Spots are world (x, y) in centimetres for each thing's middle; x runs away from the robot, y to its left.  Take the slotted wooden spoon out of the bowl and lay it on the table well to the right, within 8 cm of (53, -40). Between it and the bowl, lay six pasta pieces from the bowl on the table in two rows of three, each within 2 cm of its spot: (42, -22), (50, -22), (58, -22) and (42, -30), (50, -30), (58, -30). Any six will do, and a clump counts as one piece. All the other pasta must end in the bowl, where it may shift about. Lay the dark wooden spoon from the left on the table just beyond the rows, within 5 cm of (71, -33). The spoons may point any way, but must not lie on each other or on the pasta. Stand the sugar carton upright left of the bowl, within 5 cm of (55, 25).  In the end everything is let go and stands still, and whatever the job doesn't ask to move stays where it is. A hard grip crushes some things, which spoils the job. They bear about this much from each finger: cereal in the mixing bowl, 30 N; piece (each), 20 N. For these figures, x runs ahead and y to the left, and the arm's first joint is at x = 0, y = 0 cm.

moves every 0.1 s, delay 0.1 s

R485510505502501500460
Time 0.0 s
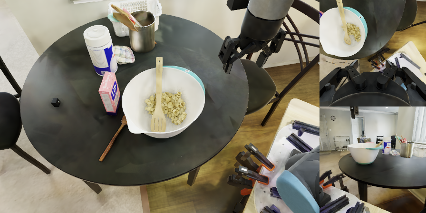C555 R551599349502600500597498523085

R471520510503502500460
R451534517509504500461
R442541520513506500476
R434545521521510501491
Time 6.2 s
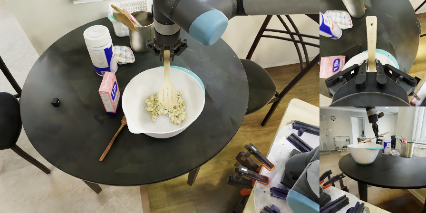C555 R505626394502597523600498501020

R546503563492482495490
R545508563490479495490
R544520560489475495490
R543527558488474495490
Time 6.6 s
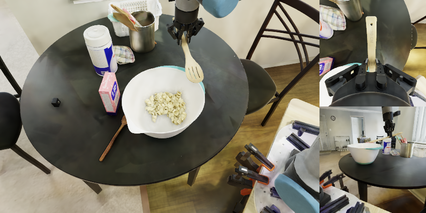C555 R522627416503599514597494524020

R541539554488474496490
R540543552488476497490
R539550550490480498490
R539550549491483499490
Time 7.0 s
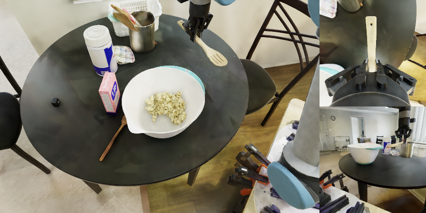C555 R537639436505600501584496554020

R539552548494488499490
R538552548495491500490
R538553548497495499490
R538554548498497500490
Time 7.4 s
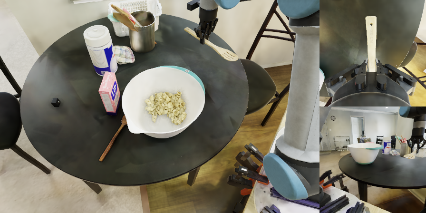C555 R551656453506600495575499566020

R534553541
R529553536
R517543521
R508535510
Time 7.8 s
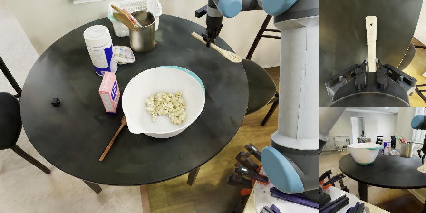C555 R562673468505600495574500567020

R501520500
R501512499
R501506498499500499514
R501506498499500499508
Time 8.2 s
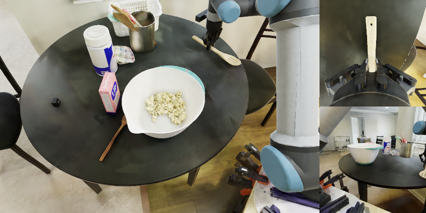C555 R563679470506600495574499567020

R500505498499500500508
R500502499
hold
hold
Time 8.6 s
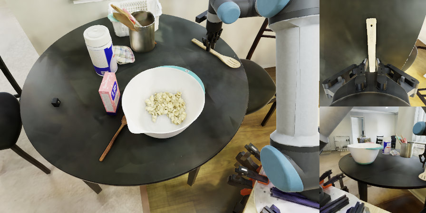C555 R564680469506600494574500567028

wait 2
R496487494
R492472488
R481458468500504499500
R473454453501508499500
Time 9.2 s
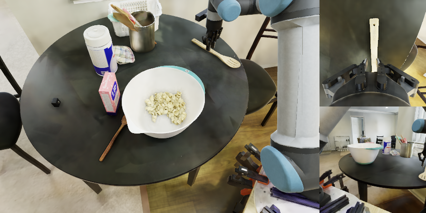C555 R562675466506600493574500567028

R466453440501518498500
R465454439502524498500
R465456439502535496500
R466458440503541496500
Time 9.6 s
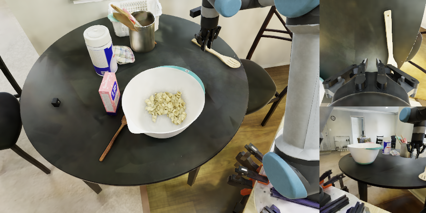C555 R551660446507599492588498548028

R468462444503547495500
R469465446504547495500
R469466446504547494500
R469467444504546494500
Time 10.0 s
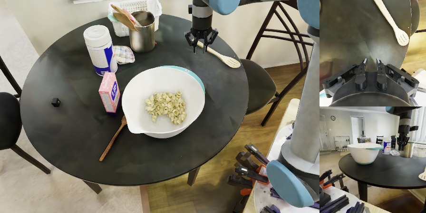C555 R539648426509599491599490493028

R465467438504542495500
R463468434504538496500
R461478432503527497500
R462488434502520498500
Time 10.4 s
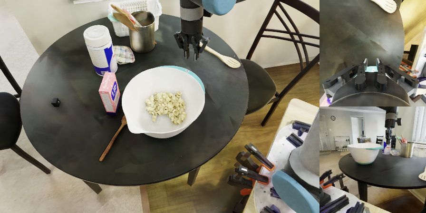C555 R526638404511599490582485444028

R467513444501509499500
R473530454501505500500
R484546472
R492548483
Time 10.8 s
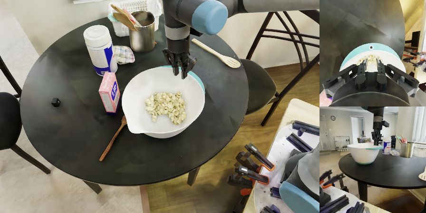C555 R515644385511599490573485434028

R498532493
R499513496
hold
hold
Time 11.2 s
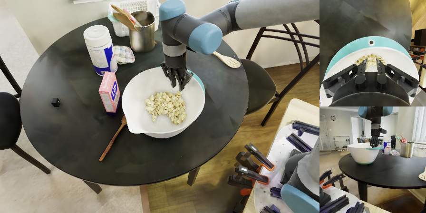C555 R514654382511599490573485434028

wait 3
R501511499
R502523498
R502528497
R502524498
R502514499
